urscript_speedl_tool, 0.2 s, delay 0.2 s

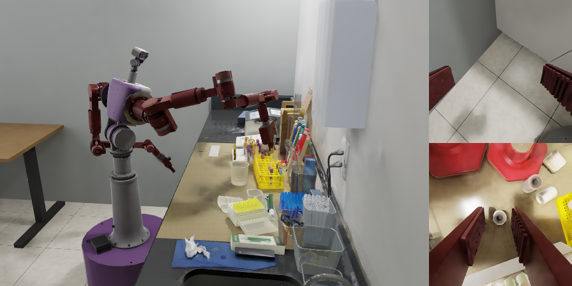R 308 726 1833, 26 95 -16, -35 -6 -94, 26. L -334 1160 2618, 47 81 33, 55 2 -84, 92. Base. Head -42 33. Camera 762, 0 34 94, 100 0 0

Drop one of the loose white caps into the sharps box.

speedl(in_tool([0.003, 0.002, 0.021, 0.00, 0.00, 0.00]), a=5) # right
rq_move(182) # right
speedl(in_tool([0.000, 0.000, 0.000, 0.00, 0.00, 0.00]), a=5) # left
rq_move(0) # left
set_base([0.000, 0.000, 0.00])
set_head([0.00, 0.00])
